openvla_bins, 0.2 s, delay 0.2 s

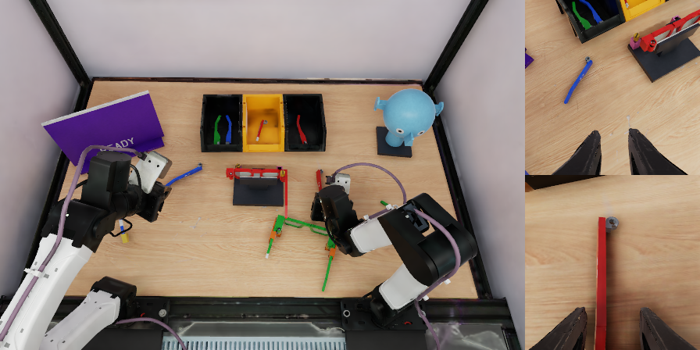R 171 61 1060, -9 -36 93, 99 10 13, 36. L -219 31 839, 35 -16 92, 86 44 -25, 19. Camera 964, 1 -50 -87

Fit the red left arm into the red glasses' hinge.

128 128 128 128 128 128 97 128 128 128 128 128 128 51
